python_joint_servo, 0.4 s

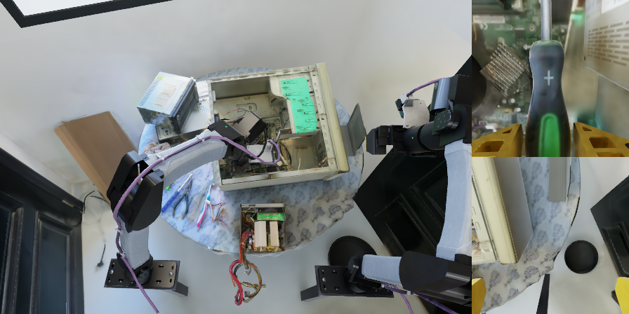R joints -13 78 97 -83 -7 -11, 279 -351 310, 46 3 -89, 2 -100 -2, 93. L joints -43 112 91 -51 -3 40, 328 13 117, 27 -18 -95, -96 -15 -24, 32. Camera -100 18 861, 52 3 -85, 3 -100 -1
right.servo_j([-0.221, 1.360, 1.694, -1.445, -0.122, -0.200])
right.gripper.move(0.093)
left.servo_j([-0.757, 1.948, 1.584, -0.886, -0.050, 0.700])
left.gripper.move(0.032)

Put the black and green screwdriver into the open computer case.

left.servo_j([-0.744, 2.010, 1.517, -0.760, -0.042, 0.717])
left.gripper.move(0.025)
